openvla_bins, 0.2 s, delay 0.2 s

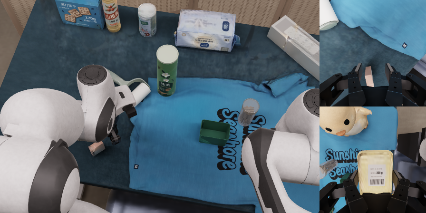R 299 133 1036, -1 43 90, -19 89 -42, 61. L -148 82 1220, 3 48 88, 44 78 -44, 44. Camera 1237, 0 -44 -90

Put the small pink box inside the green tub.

128 128 128 128 128 128 64 121 130 129 126 119 128 132
